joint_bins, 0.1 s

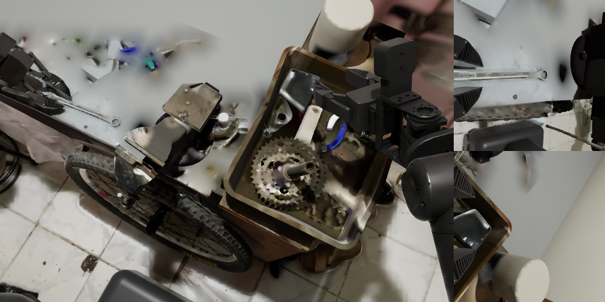R joints -81 -47 69 -87 -72 49 18, 634 -126 939, 50 61 -62, 75 -66 -4, 61. L joints -38 68 -50 -56 31 -25 -83, 406 428 750, 4 -71 -71, -100 -5 0, 25. Camera 233 -100 1569, 28 13 -95, 46 -89 1

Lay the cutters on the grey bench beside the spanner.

129 132 129 133 115 130 108 167 128 128 128 128 128 128 128 71
